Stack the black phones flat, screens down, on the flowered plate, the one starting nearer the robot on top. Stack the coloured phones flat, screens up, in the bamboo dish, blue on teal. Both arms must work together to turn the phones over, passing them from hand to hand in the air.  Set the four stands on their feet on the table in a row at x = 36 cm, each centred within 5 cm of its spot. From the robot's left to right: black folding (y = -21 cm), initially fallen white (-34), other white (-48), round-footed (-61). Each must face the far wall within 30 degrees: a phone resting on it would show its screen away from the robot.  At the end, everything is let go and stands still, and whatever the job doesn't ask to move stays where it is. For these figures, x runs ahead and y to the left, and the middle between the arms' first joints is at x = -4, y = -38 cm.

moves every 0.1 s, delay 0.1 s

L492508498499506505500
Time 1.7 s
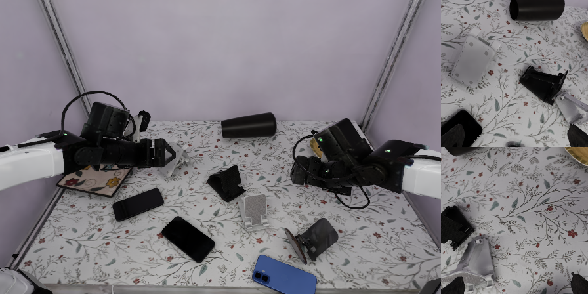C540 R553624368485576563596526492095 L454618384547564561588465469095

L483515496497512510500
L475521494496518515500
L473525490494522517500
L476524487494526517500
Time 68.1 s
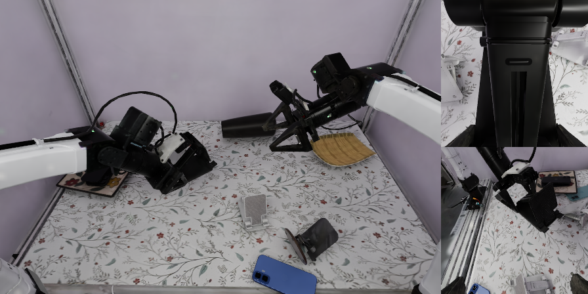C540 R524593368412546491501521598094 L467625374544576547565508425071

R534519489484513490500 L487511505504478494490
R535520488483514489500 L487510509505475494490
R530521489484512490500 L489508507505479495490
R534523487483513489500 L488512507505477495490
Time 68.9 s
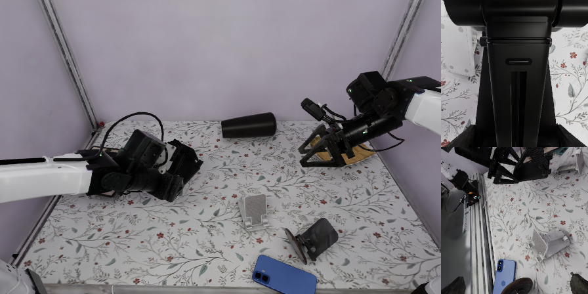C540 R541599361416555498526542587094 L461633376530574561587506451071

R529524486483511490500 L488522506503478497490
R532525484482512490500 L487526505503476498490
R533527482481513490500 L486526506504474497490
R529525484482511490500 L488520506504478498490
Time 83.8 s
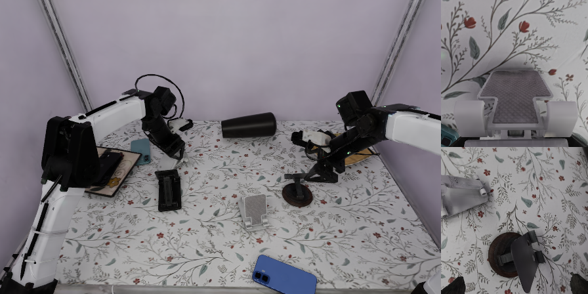C540 R555626383445579528530488595094 L455646421522595523571501429066

R480466495484506530500 L511452493494503479490
R480466497484506530500 L515454486491504474490
R479467498484506530500 L520458481490505472490
R479466500485506530500 L527461476489506470490
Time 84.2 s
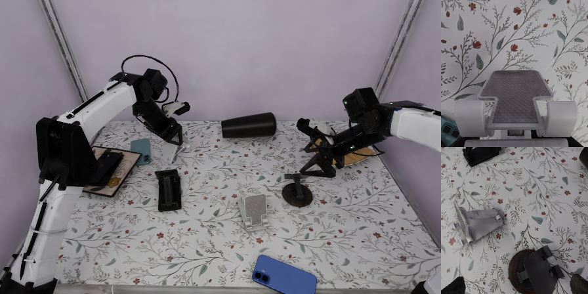C540 R551621381430568522538510592094 L457632421539590520569486428066

R479466502485506530500 L534457473490506469490
R479468502485506530500 L537449473491505467490
R480472501484506530500 L539447471491505466490
R480474500484505530500 L541449473492505465490
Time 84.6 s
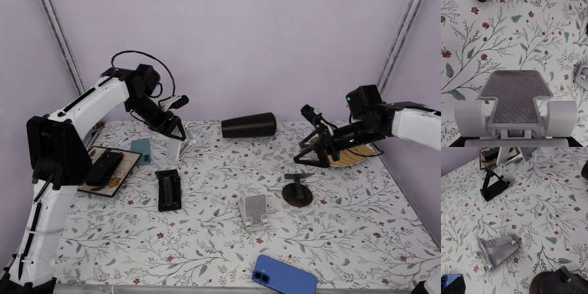C540 R545615383417551520540532586094 L464623415560580511561465429066

R481472501485505530500 L543455474492505465490
R480467502487505530500 L545457475493505465490
R479464502489505530500 L549457475494506464490
R479460502490505529500 L553456474495507463490
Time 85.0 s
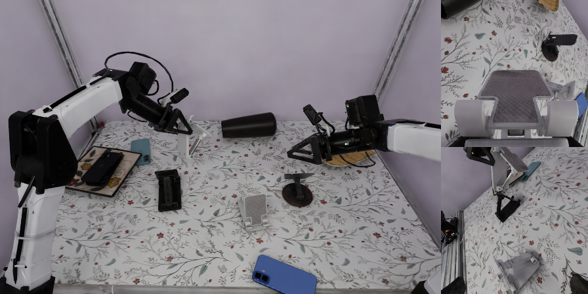C540 R542615384409536521539554575094 L472616408576565506551447432066

R476458501492505530500 L554456473496507463490
R475457501493505530500 L553457473496507462490
R477464501493505530500 L552460473497507462490
R480471503493506529500 L550461474498508462490
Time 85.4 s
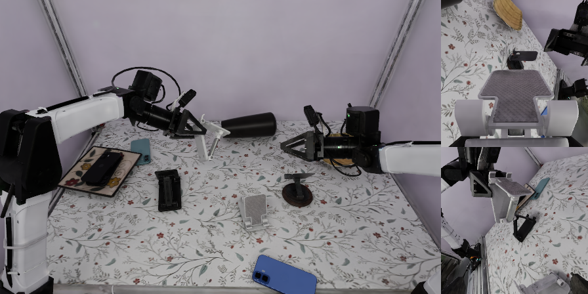C540 R536611384404516525529572564094 L485612400590543502534431437066

R487479505495505522500 L549468475499508463490
R494481505498504515500 L547473474500508463490
R499476504503504509500 L542485474500508462490
R500477503505503506500 L539498474499508461490
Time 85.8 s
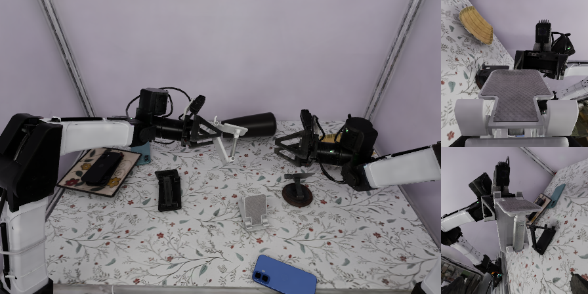C540 R532609385404500527515581556094 L498608393599515499512420440066

R500485502504503503500 L529504479500507468490
R500488502504503502500 L521512484498506476490
R499490502503502502500 L512511486499505483490
R499492500503501501500 L505499491501503488490
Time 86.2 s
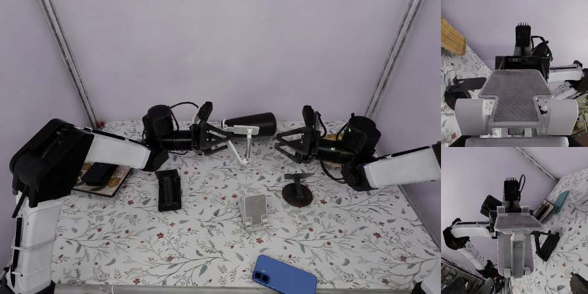C540 R532607386404497529515581557094 L505612389600495494492418444066

R499494499 L501490495504502492490
R499495499 L501493498503501494490
R499496499 L502500499502501497490
R499496500 L502503500
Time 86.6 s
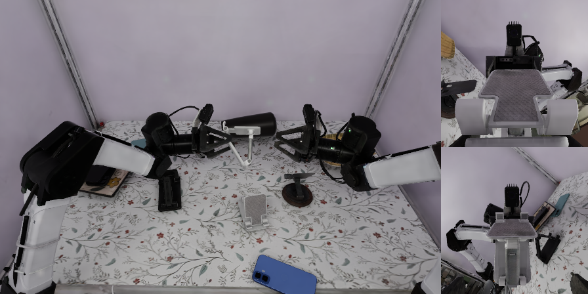C540 R531606386404496529514580558094 L505608388599488493487420441066

R498498500 L502505501
R498499501 L502507501
R496499502 L503507501
R495499503 L502503501
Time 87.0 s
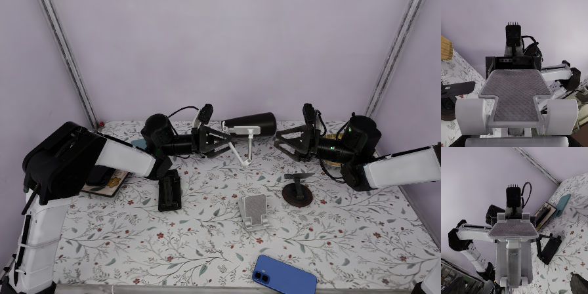C540 R531605385404496529514580558094 L505610388599488493486420441066

R493499504
R491499505 L501496499
R486498508 L501496500
R481498511 L501496500
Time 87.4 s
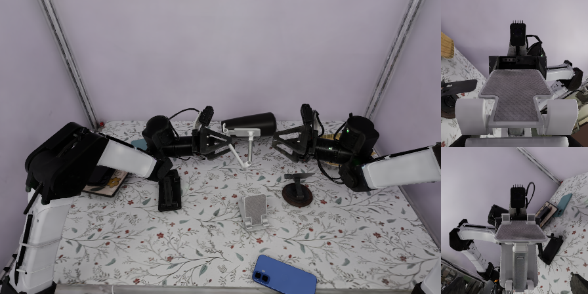C540 R529605385404495528514580559094 L505610388599488493486420442066

R472499515 L501496500
R467504518 L501497500
R473510517497502498500 L500498500
R476512517497502498500
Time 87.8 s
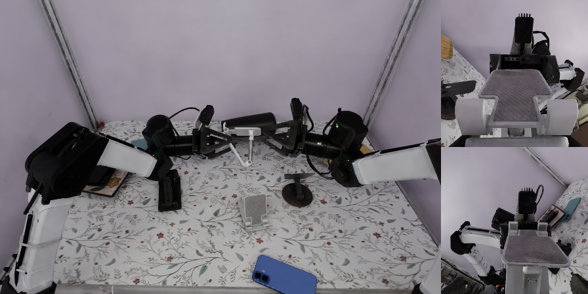C540 R520602386404494527512579560094 L505609388599487492485421441066

R480510516498502498500
R480507517
R482508515
R485509513
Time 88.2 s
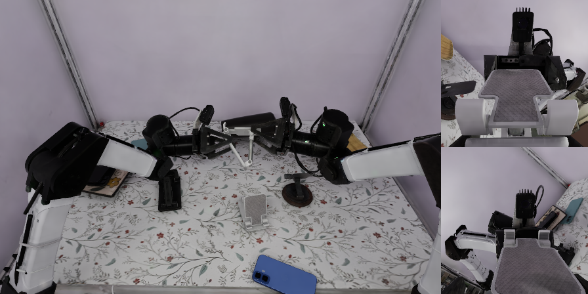C540 R514601388404494528512579560094 L505609388599487492485421441066

R487510512
R488510512
R488510512
R488510512
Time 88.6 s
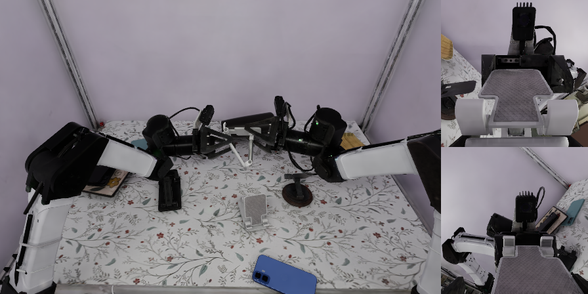C540 R511601390404494528512579560094 L505610388599488492485421441066

R490510511
R492511510
R495511509
R496510508
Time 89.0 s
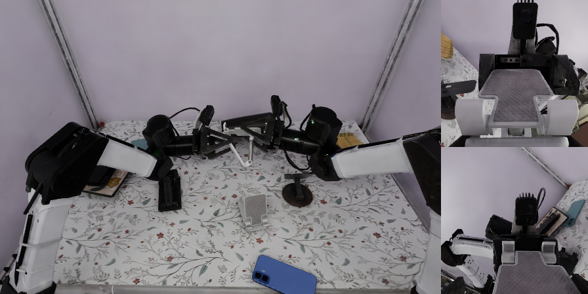C540 R510601390404494528513580559094 L505610388599488492486420441066

R496510508
R496510508
R497509506
R498507503
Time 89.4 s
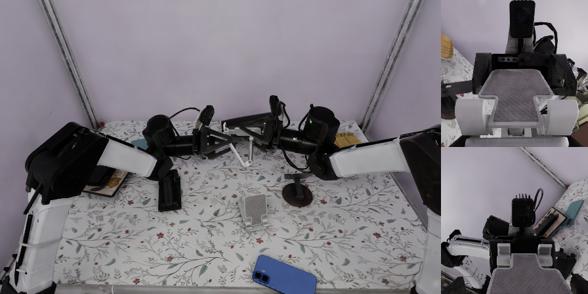C540 R509603392404495529514580559094 L505610388599488492486420441066

R500502501
hold
R500498500
hold
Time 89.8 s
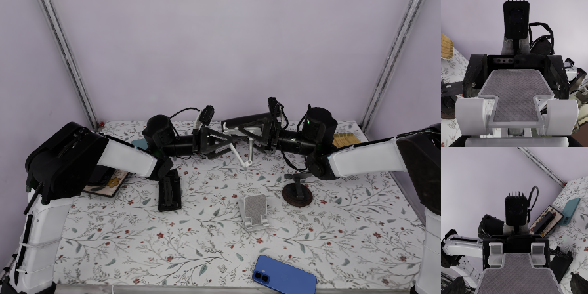C540 R509604392404496529515580559094 L505610388599488492486420441066

hold
hold
R500499500500500501460
R500499500500500501460
R500499500500500501460
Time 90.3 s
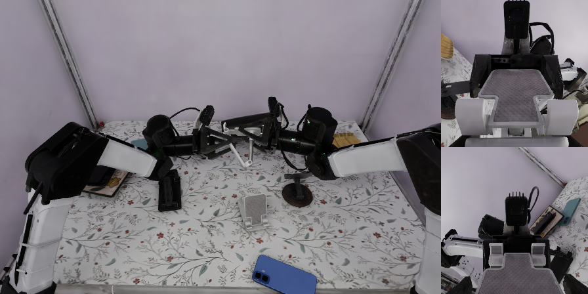C540 R509604392404497529515580558065 L505610388599488492486420441066

R500499499500500501460
R500499499500500501460
R500499500500500501460
L500499500500500500530
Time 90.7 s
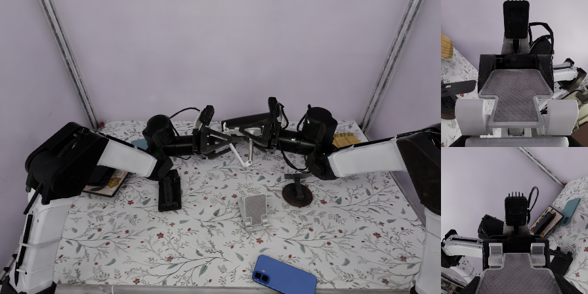C540 R509604392404496529515580558065 L505610388599488492486420441066

L500499500500500500530
L500499500500500500528
R500497499
R501495498 L500503501
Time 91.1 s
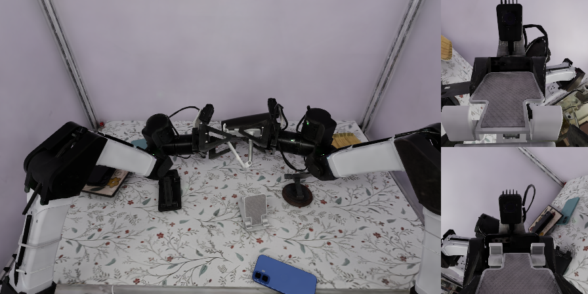C540 R509605393404497529515580558065 L505608388599487492485421441094

R501496498 L501504501
R501497499 L501504501
R509497498500501499490 L491506502
R518496498500502498490 L481507502
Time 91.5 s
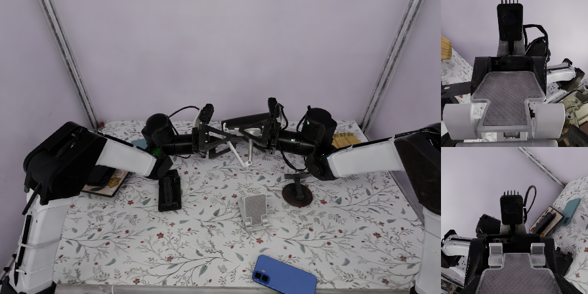C540 R509605393404496529514580559065 L505608388599487492485421441094

R524501499500506491490 L468510505498496505500
R527505498499509485490 L456513507497493509500
R523504499500509486490 L462510507497493509500
R510513501499510483490 L463509511498491512500
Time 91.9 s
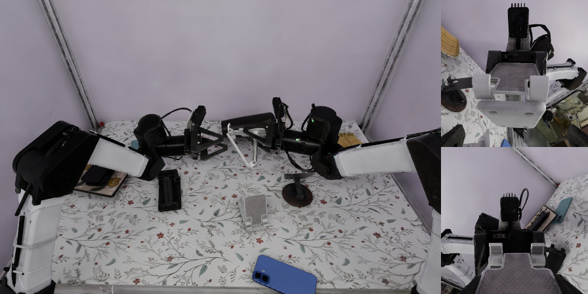C540 R513603392406502534522578558065 L496609390600491498492420441094

R499528504497512481490 L465518514496490516500
R496533505495511482490 L471527511493491516500
R490529504496511481490 L467532515491490518500
R487522506499512480490 L463535520491487519500
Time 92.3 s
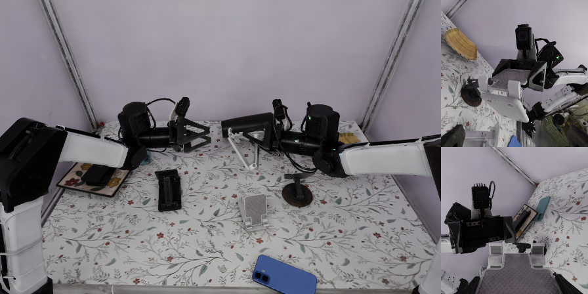C540 R512611393411517542539576551065 L487607393600501506505421439094

R491513508501511483490 L469535517491489517500
R489513509501512482490 L466532520491487518500
R489519510500513480490 L465528521492487519500
R492518510499511482490 L470522519494489516500
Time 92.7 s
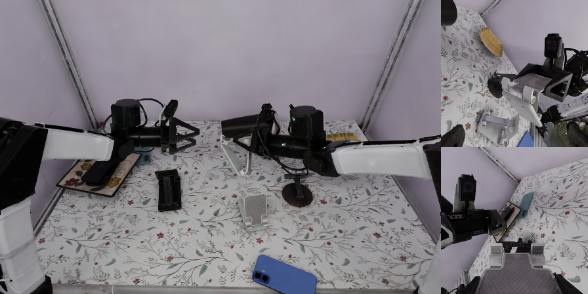C540 R508614394419530551555569546065 L478615399597518517525419447094

R488522509499511481490 L466518522495488517500
R489527510498512479490 L464519523495487518500
R493524510498511482490 L470518519495489516500
R490525508498512480490 L466518521495488517500
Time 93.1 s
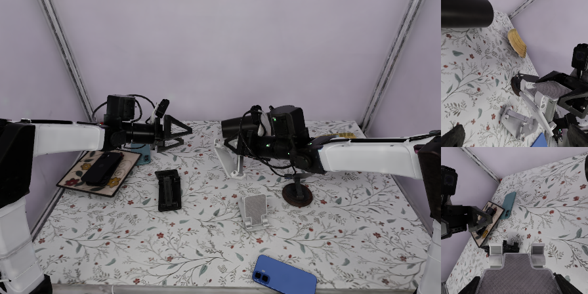C540 R502619395430542558569560540065 L469617407590532528542422453094

R492525508498513479490 L463521522495487518500
R494520509499511482490 L469518518495489515500
R493522508499511480490 L465521521495488517500
R495526507498513478490 L463526523493487518500
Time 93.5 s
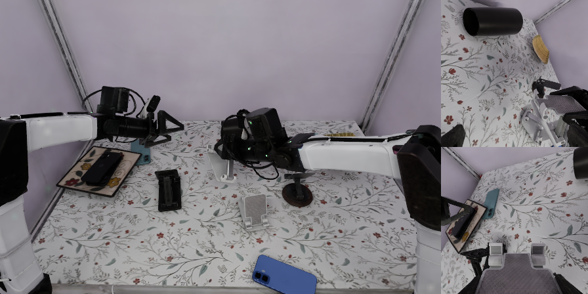C540 R497624396442552563580550532065 L460619412581544537557429460094

R497521509498511481490 L469525520494489516500
R495524506498512480490 L465529524493487517500
R498527505497513478490 L463539524490486518500
R501522506497512481490 L468539520490488516500
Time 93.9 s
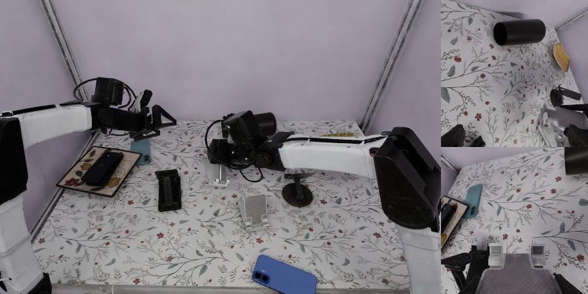C540 R492629399457560567590537524065 L452619419569555546571438468094

R500525505497513480490 L464539523490487517500
R503529503496515478490 L462538524490486518500
R505523505497513480490 L468533521492488516500
R506528503497514479490 L464535523492487517500
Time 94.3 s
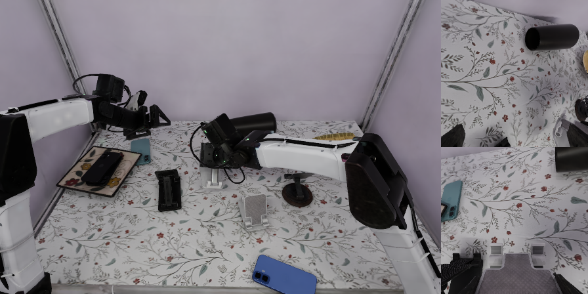C540 R488634401471565570595526516065 L445623425557565551581446478094

R511532500495515476490 L461539522491486518500
R513525502497514479490 L466536520491488516500
R514529501497510482490 L463538522491487517500
R520536497496507484490 L461541521490486518500
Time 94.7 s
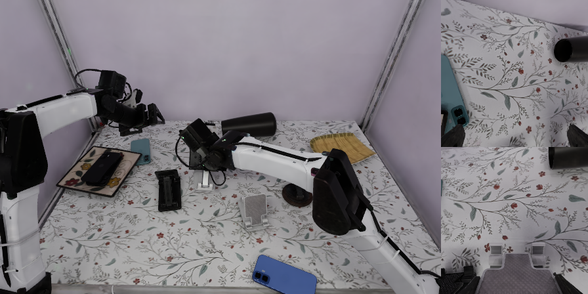C540 R483642403488569571599512505065 L436628433539574555591459491094

R518526500497506487490 L467536518491488516500
R513519503499505491490 L464539520491486517500
R511514503499504493490 L461543519490485518500
R512509502500503493490 L466538516491487516500
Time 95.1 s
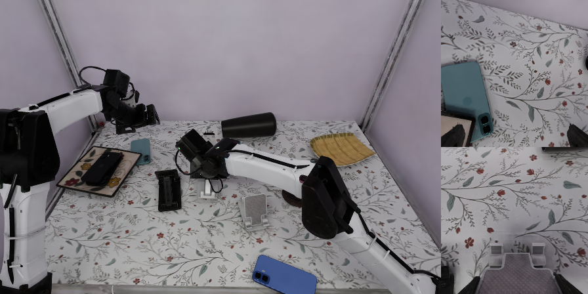C540 R485649403494571570600507502065 L429632440522580556596472502094

R511508502500503494490 L465543516491486517500
R510509502500503494490 L466545513490485516500
R510509502500503494490 L468542514491485515500
R510508502500503494490 L474544510492487512500
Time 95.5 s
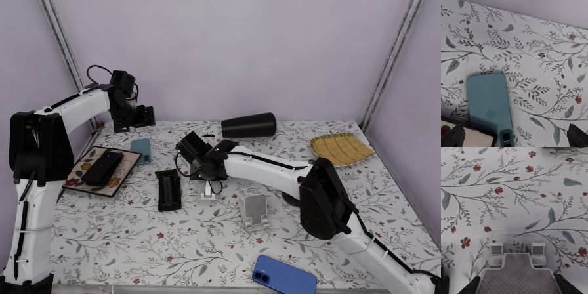C540 R485650403494571570600506502065 L422637446507582556598484511094

R510506502500503494490 L479544503492489510500
R510504502500502494490 L483541500492491508500
R511503501500502494490 L485537501494492506500
R512504500500502494490 L487533502495493504500
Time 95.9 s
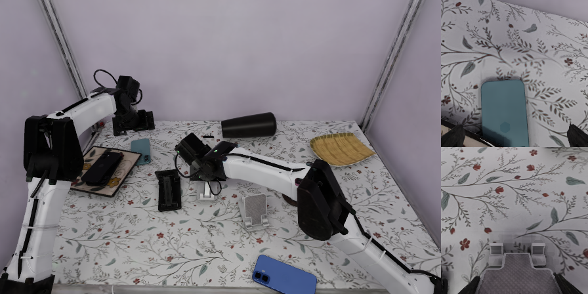C540 R484651404494571570600506502065 L418644449495584554598494518094

R512504500500502494490 L489532501495494504500
R512504500500502494490 L490531502495494503500
R511505500499502494490 L491531502495495503500
R510506499499502494490 L491532501495495503500
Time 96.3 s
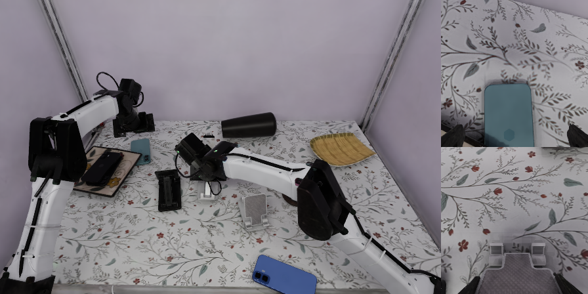C540 R485651404496571571600505501065 L416647450492584553598496521094

R507505499499501496490 L491529498495495503500
R503503500 L492526498495495502500
L493523498496496502500
L494522498496496502500
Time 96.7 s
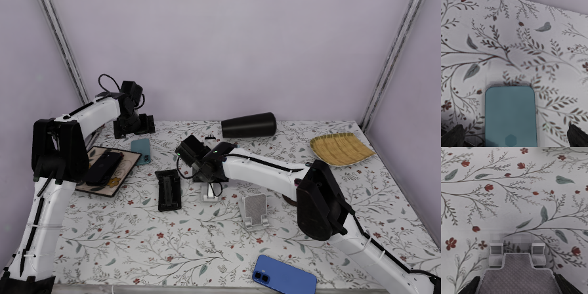C540 R487653403500571570600501500065 L416649450490584553598498522094

L494523497495496502500
L494523497495496501500
L495522497495497501500
L496516496496498501500
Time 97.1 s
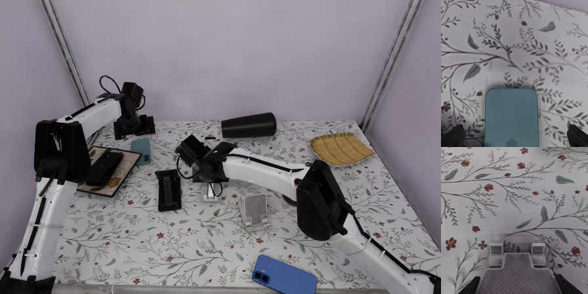C540 R487653403500571570600501500065 L415653450488586550597499524094

L497506497
L498498500
L498496501
L499496500
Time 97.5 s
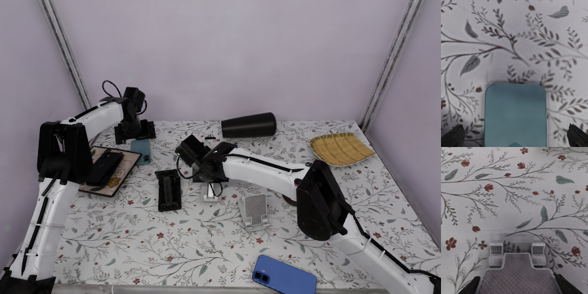C540 R487653403500571570600501500065 L414656449487587548597501525094

L500496500
L500496500
L500496500
L500496500
L501496500
L501497500
L500497500
L500497500
L500497500
L501497500
L500496500
L500495501
L500495501
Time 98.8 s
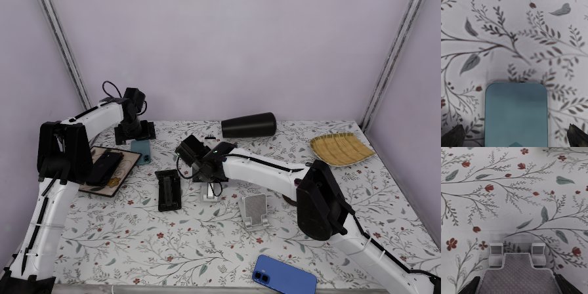C540 R487652403500571570600501500065 L414656449487587548597501525094

L501495502
L501496502
L501498501
hold
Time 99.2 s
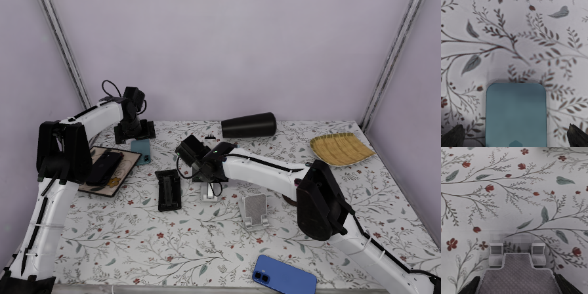C540 R487652403500571570600501500065 L414655449487587548597501525094

hold
hold
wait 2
R500500500499500500530
R500500500499500500530
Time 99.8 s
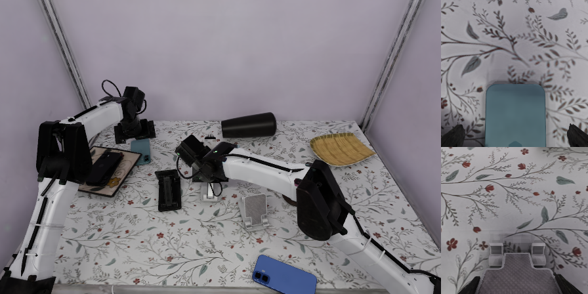C540 R487652403500571570600501500065 L414655449487586549597500525094

R500500500499500500529
hold
R501504498
R502505498
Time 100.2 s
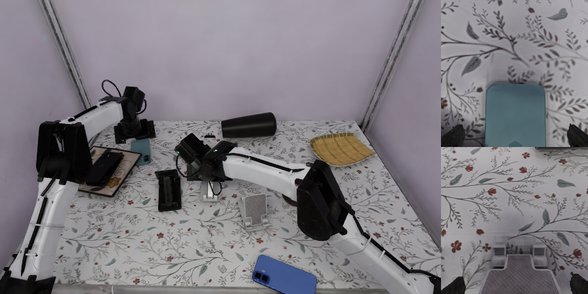C540 R486651404499571571600502500094 L414655450487586549597500525094

R502504498
R502503498 L499508502
L499513504
L499518505
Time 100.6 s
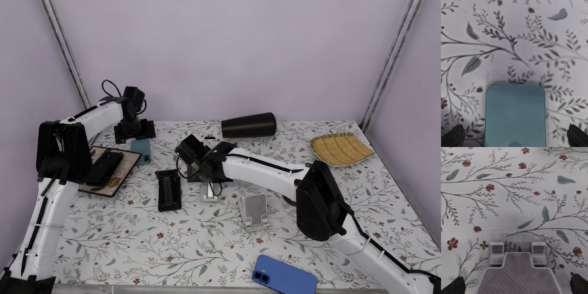C540 R487653403499572570600501500094 L414655450487586549597500525094

L500521504
L500525503
L500529502
L500531501497499500500
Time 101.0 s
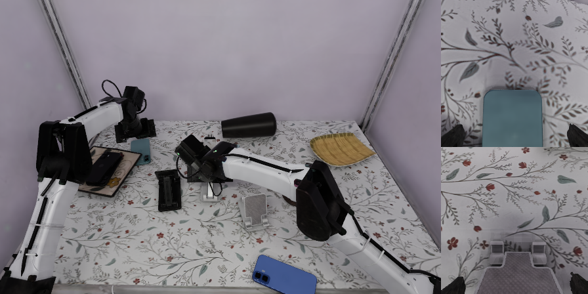C540 R487653403499572570600501500094 L415654451488585552597499525094

L499534501496499500500
L499538500495499501500
L499538499495499501500
L499537498495500501500
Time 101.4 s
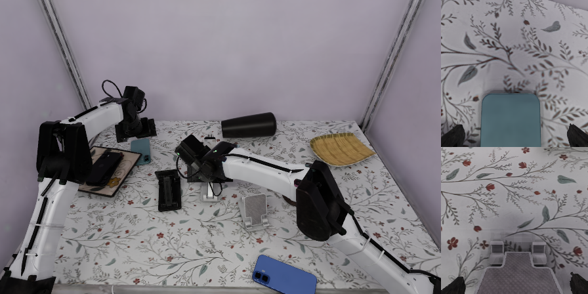C540 R487653403499572570600501500094 L415655452488584553597498525094

L499533499495500501500
L498531498495499501500
L499530498495499501500
L499530498495499501500
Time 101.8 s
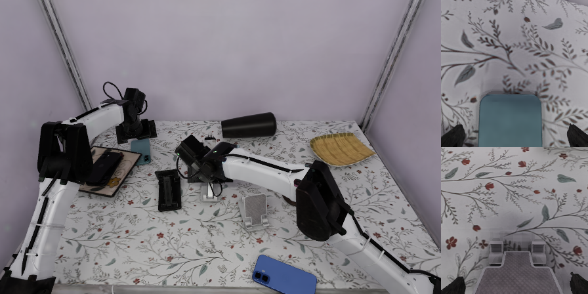C540 R487653403500572569600501500094 L415657452488584552597498525094

R499497501 L499528498495500501500
R499497501 L499517499
R499496501 L499503501
R499497501
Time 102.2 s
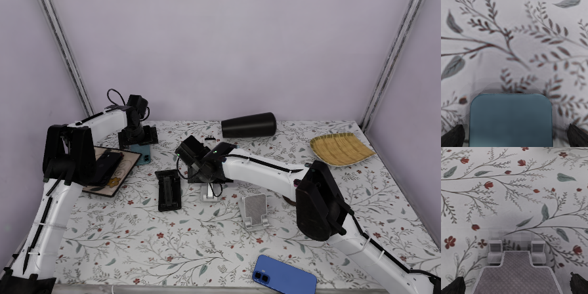C540 R487653403500572569600500500094 L415663452487586549597500525094

R499497501
R499497501
R499497500
R499497501
R499497501
R499497501
R499497500
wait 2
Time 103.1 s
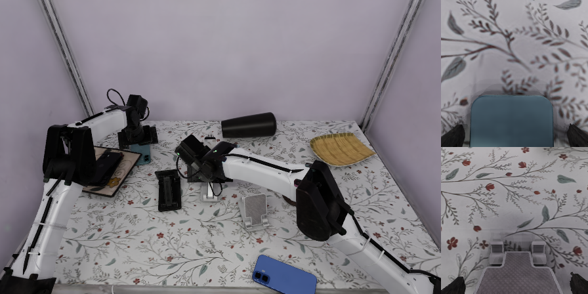C540 R487653403499572570600501500094 L414663452487586549597500526094

hold
hold
R502492491 L501500499500500500460
R503485482 L501500499500500500460
R506476472 L501500499500500499460
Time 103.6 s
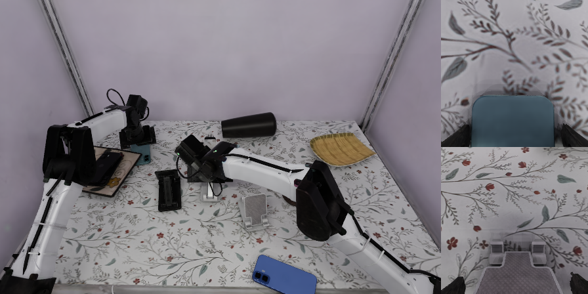C540 R488654402501573569600500499094 L414663452486586549597501526072

R505463465 L502500499500500499460
R503453463503500502500 L502500499500500499460
R499455471505503510500 L502500499500500499460
R499463480506507515500
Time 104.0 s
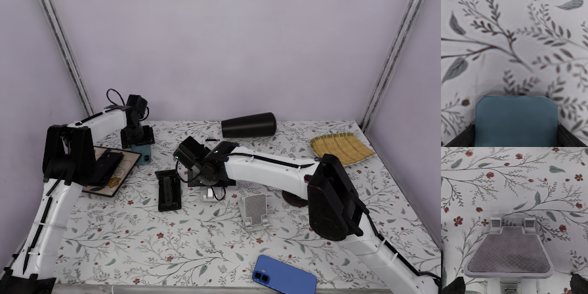C540 R487643392497573568600502501094 L414663452486586549597501526072

R501473488506510520500
R498476493507512524500
R497473496508512528500 L506499499
R495467496508512531500 L510499498
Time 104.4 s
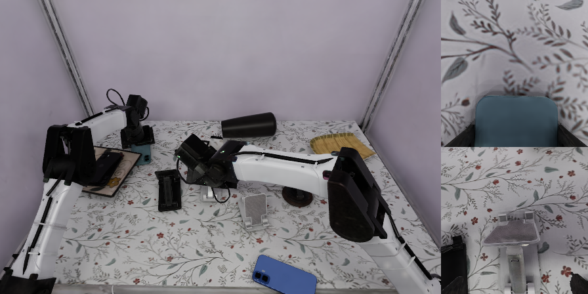C540 R489639388492570571598519492094 L414663452486586549597501526072

R495462496509511532500 L517498497
R496459496508510533500 L522498496
R498461495508509534500 L532498494
R501463495507508533500 L539497493
